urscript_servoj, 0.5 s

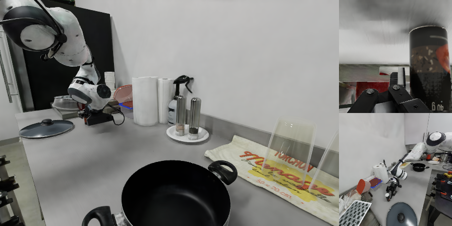R joints -9 67 42 -96 49 159 -127, 580 433 52, 1 82 -58, -100 2 1, 56. Camera 255 -595 391, 67 68 -30, 71 -70 3
servoj([-0.1495, 1.1652, 0.7361, -1.6720, 0.8589, 2.7778, -2.2175])
rq_move(93)

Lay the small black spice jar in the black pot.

servoj([-0.1482, 1.1660, 0.7399, -1.6686, 0.8573, 2.7778, -2.2178])
rq_move(254)
